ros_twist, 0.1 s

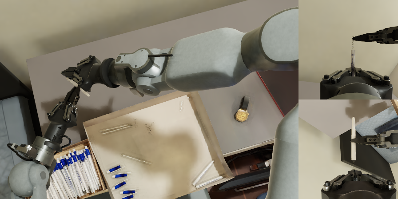R 545 91 290, 45 69 -57, -80 59 8, 3. L 519 73 222, 76 -65 -5, -54 -67 50, 9. Camera 152 -24 1248, 25 -8 -96, -32 -95 0

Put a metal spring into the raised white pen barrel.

right_twist: {linear: {x: -0.014, y: -0.016, z: -0.032}, angular: {x: 0.00, y: 0.00, z: 0.00}}
right_gripper: {position: 0.000}
left_twist: {linear: {x: 0.000, y: 0.000, z: 0.000}, angular: {x: 0.00, y: 0.00, z: 0.00}}
left_gripper: {position: 0.000}
